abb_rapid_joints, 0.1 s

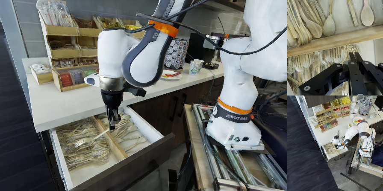R joints 20 12 -6 -145 4 159 -25, 452 108 -1, 1 1 -100, -58 82 0, 6. Camera 301 515 361, 9 -89 -46, -98 -15 9
MoveAbsJ [20.2,12.1,-6.2,-144.8,3.9,159.0,-25.2], vmax, fine, tool0;
g_MoveTo 5.6;

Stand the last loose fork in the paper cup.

MoveAbsJ [20.2,2.0,-9.9,-141.4,-1.4,136.4,-20.4], vmax, fine, tool0;
g_MoveTo 0.0;
